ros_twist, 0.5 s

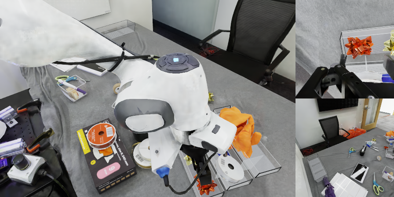R 512 -582 108, 15 -18 -97, 52 85 -8, 66. Camera 269 -720 609, 40 62 -67, 81 -58 -5

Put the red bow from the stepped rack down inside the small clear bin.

twist: {linear: {x: 0.000, y: -0.016, z: -0.017}, angular: {x: 0.04, y: 0.00, z: 0.11}}
gripper: {position: 0.066}
